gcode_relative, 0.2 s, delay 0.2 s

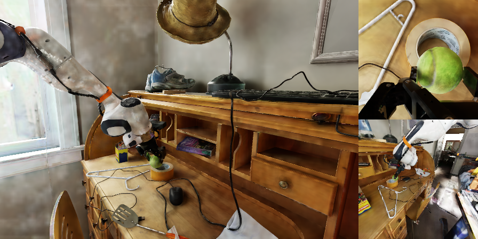R 779 -92 106, 49 15 -86, 31 -95 1, 59. Camera 222 -675 459, 77 61 -19, 62 -78 2

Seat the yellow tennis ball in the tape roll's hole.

G91 G1 X0.0 Y0.4 Z-0.4 A0.0 B0.0 C0.0 S19.7
